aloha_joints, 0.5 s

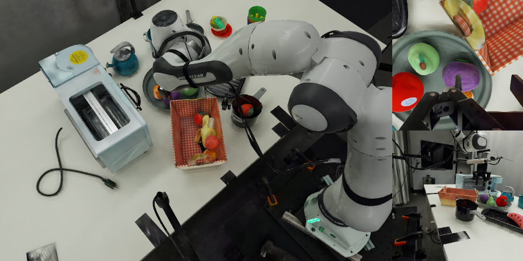R joints 15 25 -3 -102 1 128 -8, 642 132 150, 1 -1 -100, -33 94 -1, 64. Camera 113 469 1059, 35 -29 -89, -65 -76 -1
[0.253, 0.431, -0.053, -1.783, 0.015, 2.237, -0.133, 0.73]

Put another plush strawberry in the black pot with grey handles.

[0.259, 0.137, -0.005, -2.187, -0.061, 2.363, -0.419, 0.73]
